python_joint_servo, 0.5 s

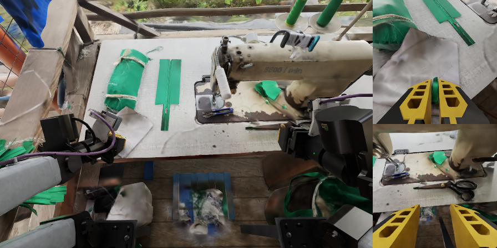R joints 31 45 31 -37 23 25, 227 -229 129, 69 -3 -72, -5 -100 0, 49. L joints 11 76 17 4 30 28, 268 257 19, 58 -40 -71, -48 -87 9, 8. Camera 28 53 566, 47 -1 -88, -1 -100 0
right.servo_j([0.535, 0.777, 0.539, -0.652, 0.393, 0.437])
right.gripper.move(0.049)
left.servo_j([0.193, 1.322, 0.290, 0.076, 0.523, 0.494])
left.gripper.move(0.008)

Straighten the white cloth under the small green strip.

right.gripper.move(0.050)
left.servo_j([0.194, 1.313, 0.271, 0.201, 0.534, 0.503])
left.gripper.move(0.029)
